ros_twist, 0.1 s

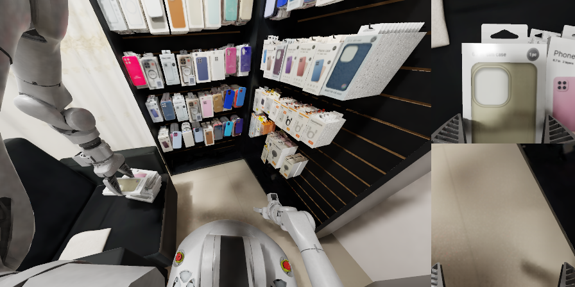R 420 -229 -168, 48 0 -88, -1 -100 -1, 119. L 344 493 194, -1 0 -100, 100 5 -1, 84. Base. Head 4 38. Camera 38 28 683, 78 8 -62, 6 -100 -5

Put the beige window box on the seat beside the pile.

right_twist: {linear: {x: 0.000, y: 0.000, z: 0.000}, angular: {x: 0.00, y: 0.00, z: 0.00}}
right_gripper: {position: 0.119}
left_twist: {linear: {x: -0.205, y: -0.047, z: -0.087}, angular: {x: -0.01, y: -0.10, z: 0.55}}
left_gripper: {position: 0.079}
cmd_vel: {linear: {x: 0.000, y: 0.000}, angular: {z: 0.00}}
head: {pan: 0.00, tilt: 0.00}
